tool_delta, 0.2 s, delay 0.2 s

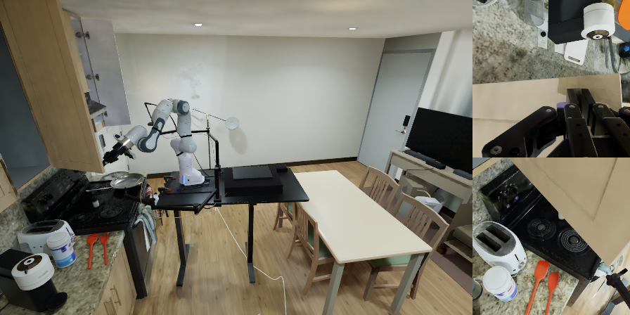R -836 601 1266, -55 51 -66, 77 0 -64, 12. Camera 1212, 0 40 92, 100 0 0

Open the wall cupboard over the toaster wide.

R524466457505506503489
